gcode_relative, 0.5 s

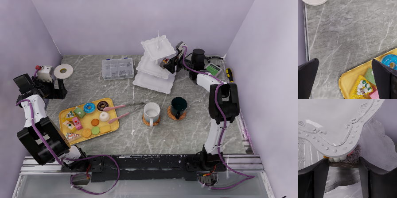R 522 -131 172, 58 79 -19, 80 -60 -2, 51. L 342 454 160, 80 -9 -59, -11 -99 1, 90. Camera -183 4 944, 52 -3 -86, -1 -100 2

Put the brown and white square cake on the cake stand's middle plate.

T1 G91 G1 X-3.7 Y-4.0 Z6.4 A-0.1 B0.1 C-0.4 S63.2
